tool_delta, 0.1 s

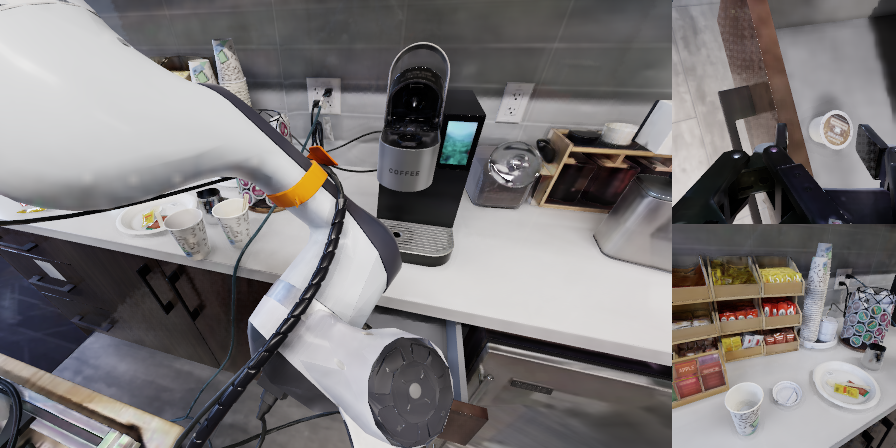R -12 504 245, -18 86 48, 49 -34 80, 54. Camera 495, -2 61 79, 100 3 0

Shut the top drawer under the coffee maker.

R523474492487507527501
